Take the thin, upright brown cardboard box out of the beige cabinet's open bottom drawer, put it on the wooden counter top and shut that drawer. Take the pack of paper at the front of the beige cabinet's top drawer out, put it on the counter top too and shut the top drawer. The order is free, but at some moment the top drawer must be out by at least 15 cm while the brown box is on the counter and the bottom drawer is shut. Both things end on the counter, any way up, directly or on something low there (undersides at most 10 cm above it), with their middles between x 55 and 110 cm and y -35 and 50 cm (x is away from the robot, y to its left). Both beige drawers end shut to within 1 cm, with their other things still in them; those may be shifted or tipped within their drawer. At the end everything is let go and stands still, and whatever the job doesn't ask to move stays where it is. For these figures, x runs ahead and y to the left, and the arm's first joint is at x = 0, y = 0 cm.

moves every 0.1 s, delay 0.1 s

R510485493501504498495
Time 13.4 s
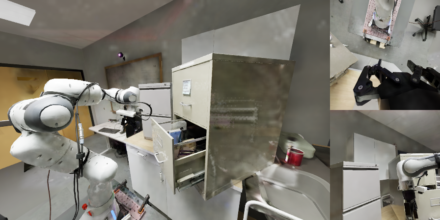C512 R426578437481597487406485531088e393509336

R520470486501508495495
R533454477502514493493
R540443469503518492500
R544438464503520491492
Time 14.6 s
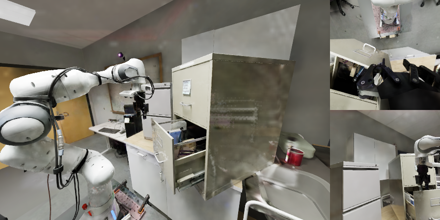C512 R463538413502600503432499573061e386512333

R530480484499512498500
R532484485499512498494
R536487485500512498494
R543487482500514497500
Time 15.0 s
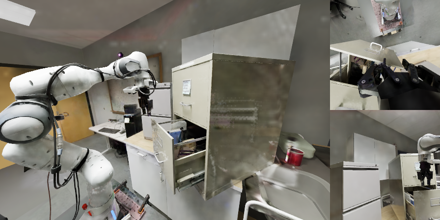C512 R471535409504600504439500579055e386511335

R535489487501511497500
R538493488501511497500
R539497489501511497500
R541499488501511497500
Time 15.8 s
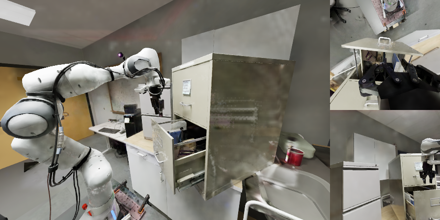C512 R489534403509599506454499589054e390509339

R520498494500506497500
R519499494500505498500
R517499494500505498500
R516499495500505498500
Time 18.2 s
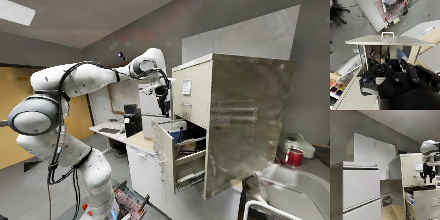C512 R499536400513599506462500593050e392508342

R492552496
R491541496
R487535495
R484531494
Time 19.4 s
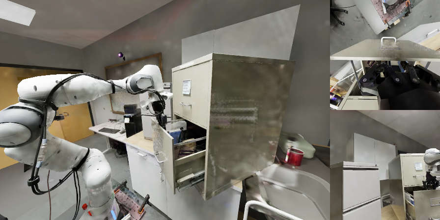C512 R492554397513599506462499592050e383512334

R470506489
R460507485
R447507479
R436507474
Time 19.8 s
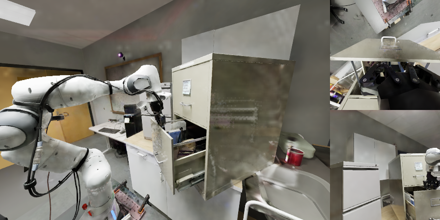C512 R491553396515599507461500592050e380515332

R440507476499501503500
R434508474498501504500
R431508472498501504500
R438509475499501504500
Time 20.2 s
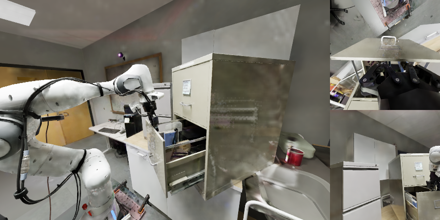C512 R478553391516599507461500592050e371521327

R436509474499501504500
R434510474499500504500
R441510477499500504500
R443510478500500504500
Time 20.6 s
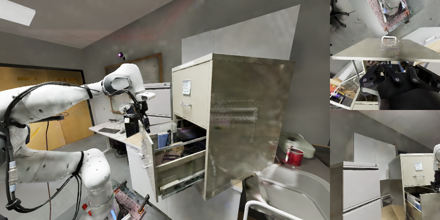C512 R469552387516599506462500592050e366527323

R445510479500500504500
R469511485500500504500
R492511490500501505500
R514512493499501506500
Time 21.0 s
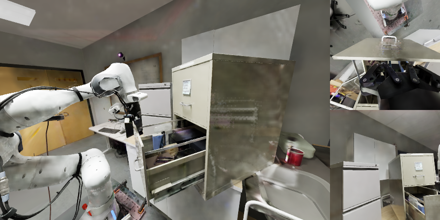C512 R462552384516598507462500592050e362532320

R530512494499500506500
R535509496499499505500
R541505496499499504500
R545503496499498503500
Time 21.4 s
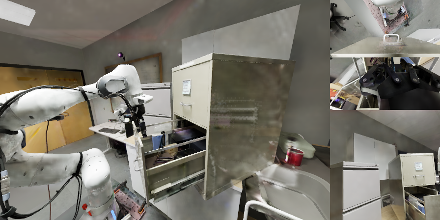C512 R472555382512599507464498593050e366527322

R541501495499498503500
R543502496499498503500
R545503498499497503500
R540503499499497502500
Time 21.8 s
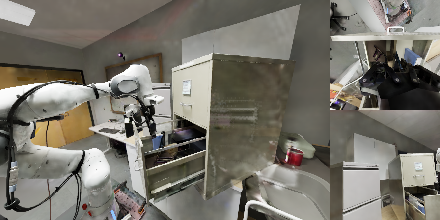C512 R483556380511599507465497594050e373521326

R542506504499497503500
R543509508499497503500
R539509510499497502500
R536513515498496502500
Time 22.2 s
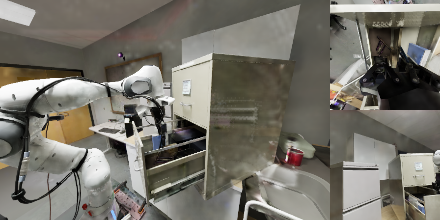C512 R495559380509599506466497594050e381515331

R532514518498496502500
R528514520498496502500
R521511517499497502500
R516510516499497502500
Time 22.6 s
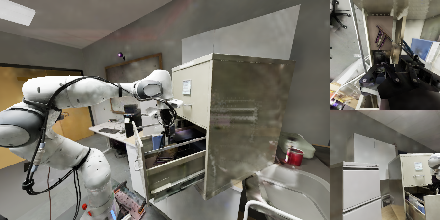C512 R504563385508600503465500594050e389510336

R511508515500497501500
R508507515501497501500
R506506514501497501500
R504506513501497501500
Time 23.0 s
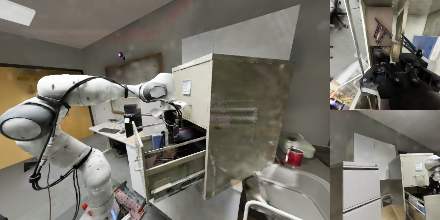C512 R508566387508600501464502593050e393508339

R503506512502497501500
R503506512502498501500
R503506512502498502500
R502505511502498502500
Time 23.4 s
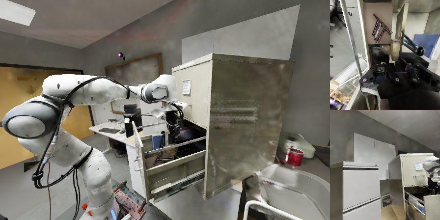C512 R509567389508600500464502593050e395508340

R500503510502498502500
R499501509502498501500
R498500508503498501500
R498500508503498501500
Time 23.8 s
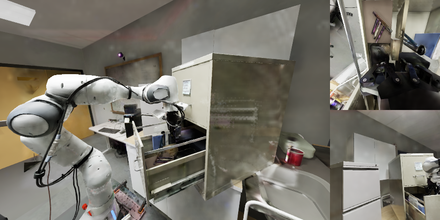C512 R510568390507600500463503593050e396507341

R498500507503498501500
R498500506502498501500
R498500504
R499500502
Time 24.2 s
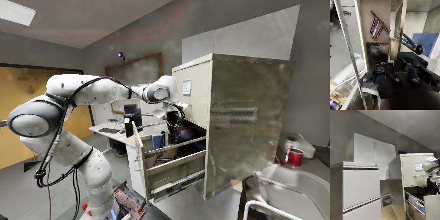C512 R510568392507600502462501593050e396507341

hold
hold
hold
hold
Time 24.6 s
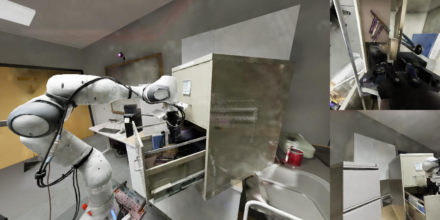C512 R510568392506600502462500592050e396507341

hold
R502512502
R504524504501501500500
R505531504
R504535504
R501532503
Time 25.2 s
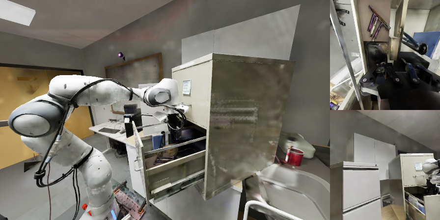C512 R511575393506600503462500593050e397507341

R500528502
R499524501
R498523500
R498517500
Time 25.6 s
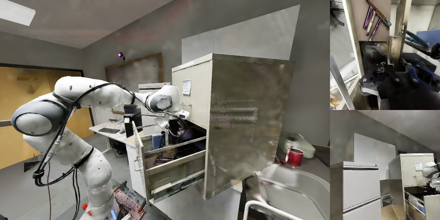C512 R512581393506600503462499592050e398507342

R498512499
R498507499
R499505499
R499505499500501500460
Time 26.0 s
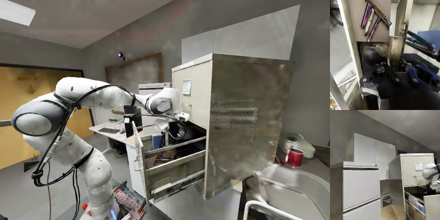C512 R511582393506600503462499592049e398507342

R498504498500501500460
R499503498500501500460
R499502498500501500463
R499500499500501500471
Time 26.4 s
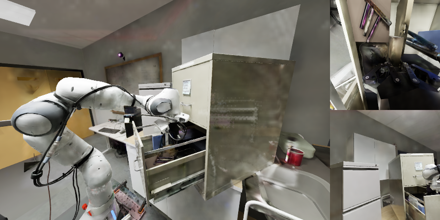C512 R511583393506600503462499592029e398507342

R499500499500501500471
R499500499500501500471
hold
hold
hold
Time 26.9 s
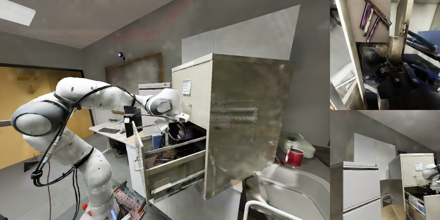C512 R511583393506600503463499593029e398507342

hold
R499487499
R499474499
R499458500
R499444500
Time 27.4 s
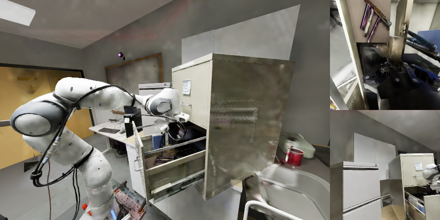C512 R511579393506600503463499593029e398507342

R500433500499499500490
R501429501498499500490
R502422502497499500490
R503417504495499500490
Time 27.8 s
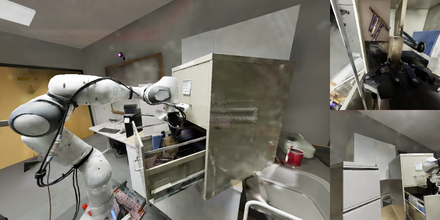C512 R511563392508600503463501593024e397507342

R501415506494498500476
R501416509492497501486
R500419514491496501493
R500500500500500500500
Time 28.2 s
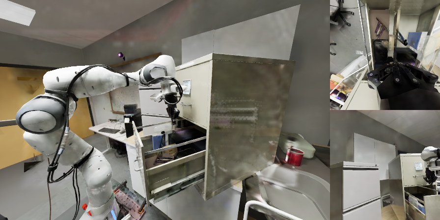C512 R509537393511599499463505593000e398506344

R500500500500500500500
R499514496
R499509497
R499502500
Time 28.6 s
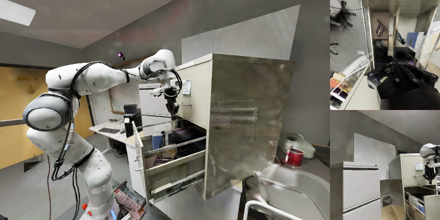C512 R510539392510599499464505593000e399506346

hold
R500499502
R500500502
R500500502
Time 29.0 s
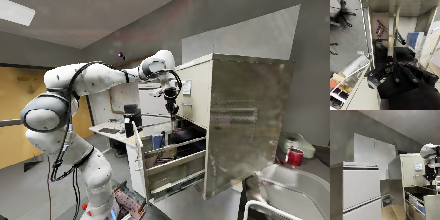C512 R509539392510599500464504593000e399506345

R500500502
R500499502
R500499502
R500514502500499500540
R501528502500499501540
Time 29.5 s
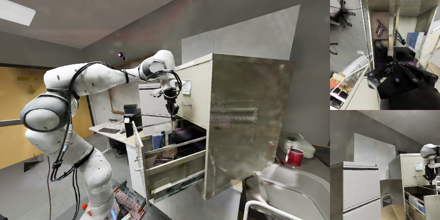C512 R510540392511599500463504593007e399506345

R502542501501499502540
R502549499501500502538
R501538498501500501528
R500537497501500501519
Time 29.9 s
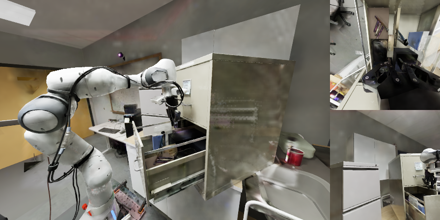C512 R511553393509600500462503593046e398506344

R500538497502500501509
R500530496
R500534496
R500537497
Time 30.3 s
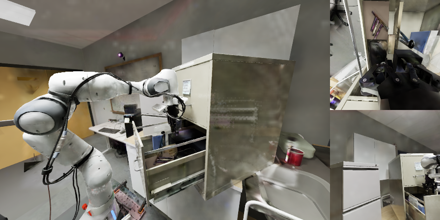C512 R511562393508600501462502593050e398507343

R500530496501500501500
R500532495
R502534495
R502532495
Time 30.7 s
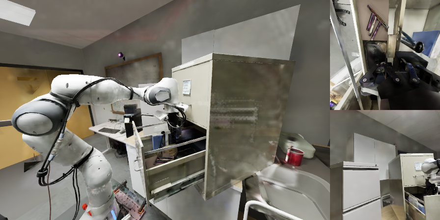C512 R511573394507600502462500592050e398507342

R502529494
R502524494
R502521493
R503514493
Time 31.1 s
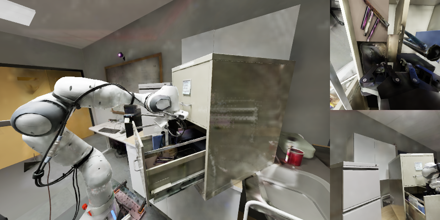C512 R511582395506600503461500592050e398507342

R503508493
R504503492
R504500492
R504499492500501500460
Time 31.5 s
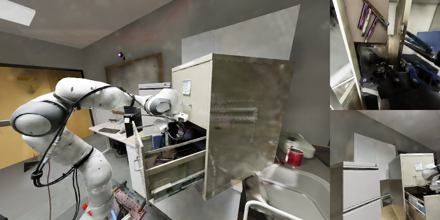C512 R511583394507600503462500592049e398507342

R503499493500501500460
R503499496500500500460
R502499498500500500463
R501499500500499500471
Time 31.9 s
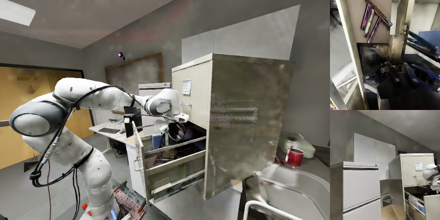C512 R511583393507600503463500593029e398507342

R501499500500499500471
R501499500500499500471
hold
hold
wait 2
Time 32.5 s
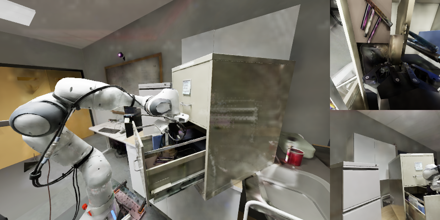C512 R511583393507600503462500593029e398507342

R501485500
R501472500
R500457500
R498447500
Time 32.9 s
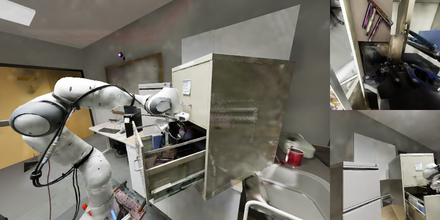C512 R512577392508600503462500593029e397507342

R497438502
R497434503499500501490
R498426505497500501490
R499421507496500501490
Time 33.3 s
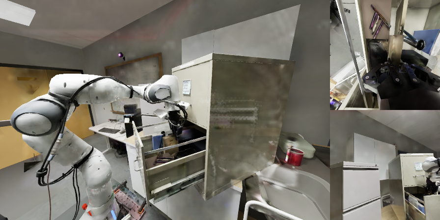C512 R512562392509600502462501593029e398507343

R500418509494499500490
R500417511493498500490
R497419516492497500490
R494420519491496500490
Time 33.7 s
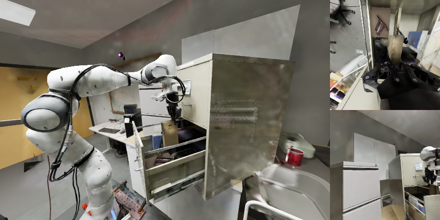C512 R511535394511599498460506591029e402505348

R487426531492495500490
R481432540493495500490
R482450540495496501490
R485466535497498501490
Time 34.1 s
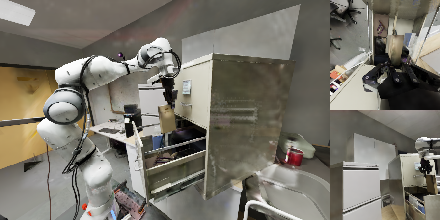C512 R506517403513599494454511588029e407504355

R489480527
R491487521499501502490
R490490518
R490491517
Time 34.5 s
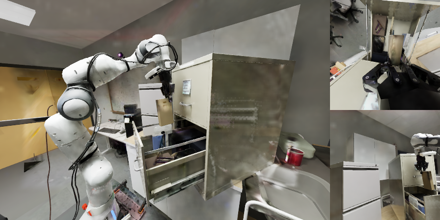C512 R505514408513599493453513587029e410504359

R489492516501501503490
R488492516501501503490
R488493516501502502490
R489493516
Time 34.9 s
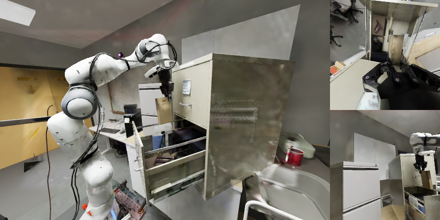C512 R504512410513599493452512587029e411504360

R490495514
R491496511501502502490
R492497509501502502490
R492497508501502503490
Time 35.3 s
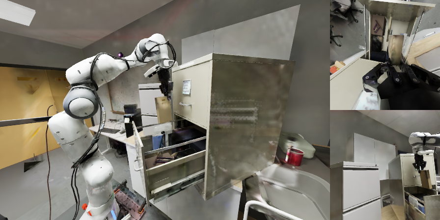C512 R503512411513599493452512587029e411504361

R492498508501502503490
R492498508501502502490
R494498507
R496498505
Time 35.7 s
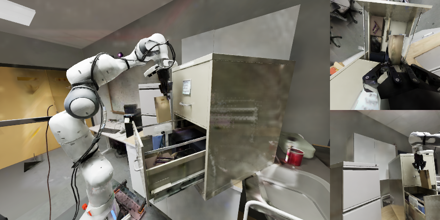C512 R502511412512599494453511588029e412504362

R498499503
hold
hold
hold
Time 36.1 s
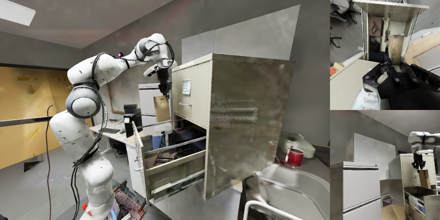C512 R501511413511599494454511588029e412504362

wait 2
R493498512501499501490
R486495525501498501490
R483494531501497501490
R482493538502497500490
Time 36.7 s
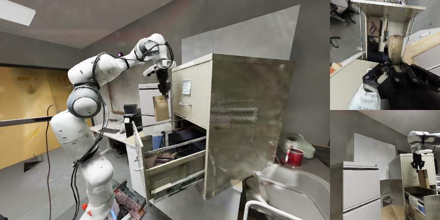C512 R498510418510599495452509587029e413504364

R482494541502498501490
R482495542502498501490
R487496531
R488499532502499501490
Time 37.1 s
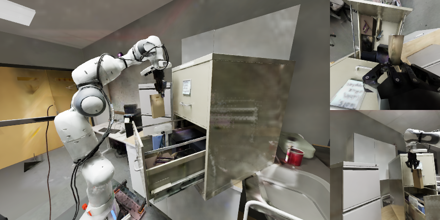C512 R492509431509600498449506586029e414504368

R488502535502499501490
R485504540502498501490
R489504532
R491510532502498500490
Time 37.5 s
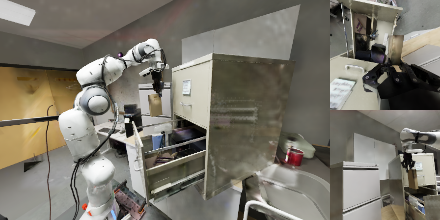C512 R487510441507600499448504585029e415504371

R493516534
R493521538503498500490
R495519530
R496525528501497499490
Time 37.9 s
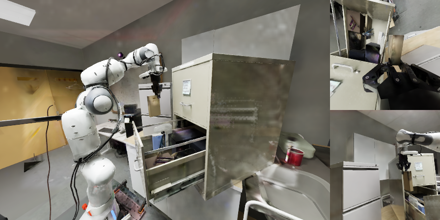C512 R484515451507600501446503584029e416505374

R497529528501497499490
R496535530502497499490
R496529523
R497532522501497500490
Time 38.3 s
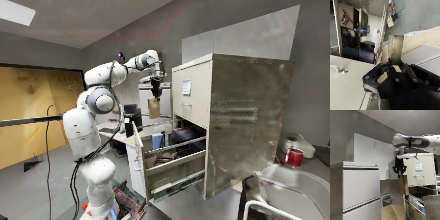C512 R484522459507600501443503582029e416505375

R498534522501497500490
R498539525501496500490
R499532519501497500490
R499535519501497500490
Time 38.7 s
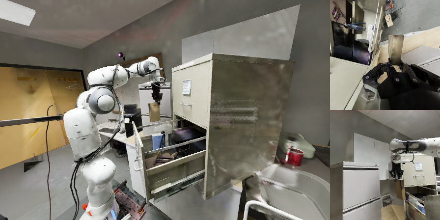C512 R483532467505600500440503580029e416505376

R499537519502497499490
R499541522502497499490
R498533516502497499490
R499535516502497500490
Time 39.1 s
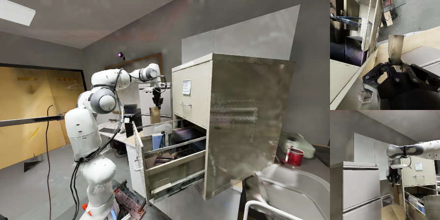C512 R483542473505600501438502579029e416505377

R499537516502497500490
R500542519502496500490
R500534514501496499490
R500536515501496499490
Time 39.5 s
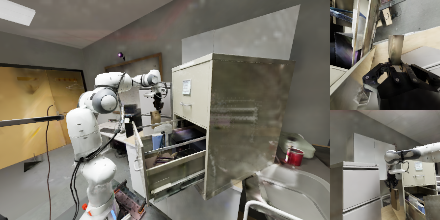C512 R483552478504600501437502578029e417506379

R500537515502495499490
R500542517502495499490
R500534512502495499490
R500536512501495500490
